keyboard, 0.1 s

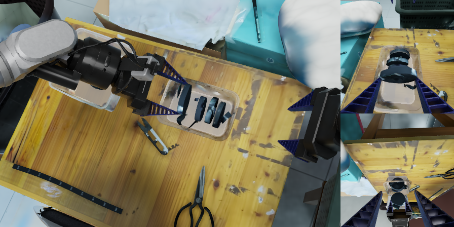R 97 734 163, -47 86 17, -35 0 -94, 65. L -120 780 246, 80 54 -24, -29 0 -96, 68. Camera 857, -17 95 26, 98 18 0

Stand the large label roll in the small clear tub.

L> d1 f2 s1 x39
